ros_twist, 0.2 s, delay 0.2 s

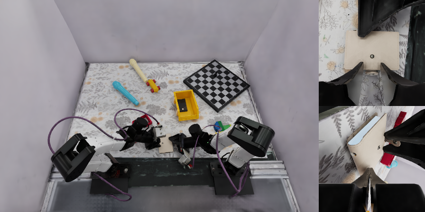R 158 -8 26, 3 86 -52, 0 52 86, 0. L 141 56 36, 9 -81 -57, -99 -13 3, 33. Camera -195 54 953, 53 0 -85, -1 -100 -1

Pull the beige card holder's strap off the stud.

right_twist: {linear: {x: 0.000, y: 0.000, z: 0.000}, angular: {x: 0.00, y: 0.00, z: 0.00}}
right_gripper: {position: 0.000}
left_twist: {linear: {x: 0.009, y: 0.003, z: 0.003}, angular: {x: -0.03, y: 0.01, z: 0.01}}
left_gripper: {position: 0.034}
